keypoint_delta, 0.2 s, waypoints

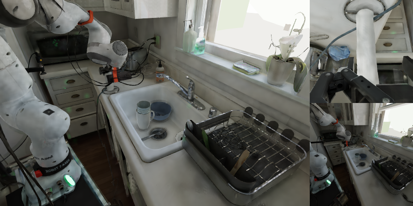R -287 406 980, -38 62 68, -88 0 -48, 78. Camera 589, 0 55 84, 100 0 0

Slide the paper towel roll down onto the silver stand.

R502499499502498503494498498
